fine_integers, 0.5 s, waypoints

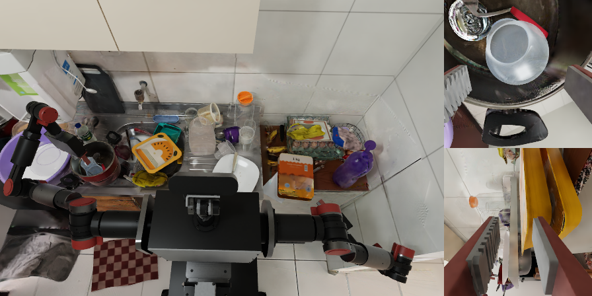R 212 -526 87, 85 52 -1, -1 1 -100, 24. L 316 575 317, -18 -13 -97, -41 -89 20, 70. Camera -166 -41 1321, 48 0 -88, 2 -100 1
21161,-52597,8656,-14202,8085,-7867,2405,31648,57468,31722,28890,-6486,-2246,6994

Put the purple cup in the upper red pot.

21187,-52604,8634,-14199,8085,-7860,2326,38718,41928,30461,25686,-10994,-424,6998
